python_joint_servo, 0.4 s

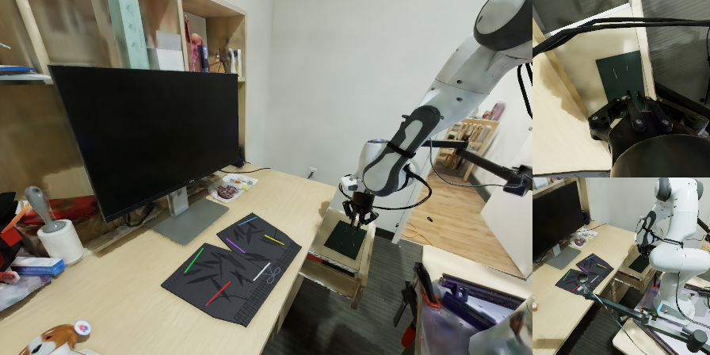R joints -61 38 11 -129 -30 165 -101, 340 -368 0, -3 -1 -100, -98 21 3, 20. Camera 277 390 526, 49 -75 -45, -82 -57 6
arm.servo_j([-1.073, 0.665, 0.185, -2.260, -0.522, 2.877, -1.761])
arm.gripper.move(0.020)

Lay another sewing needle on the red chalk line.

arm.servo_j([-1.151, 0.815, 0.202, -2.103, -0.518, 2.876, -1.852])
arm.gripper.move(0.021)
